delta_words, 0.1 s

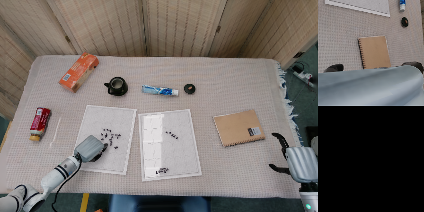R 402 679 132, -43 77 48, 3 -52 86, 103, tips -17 69 145, -20 159 147, -29 79 93, -42 84 75, -56 85 63. L -281 867 160, 28 95 -14, 56 -5 83, 17, tips 6 98 114, 25 117 142, 24 81 82, 39 86 72, 57 83 68. Camera 875, -2 91 42, 100 2 0

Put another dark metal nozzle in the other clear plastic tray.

Rt500500500m500500500 L down 2 near 1 tipaway 0 close 9t500501498i500497499l500500500
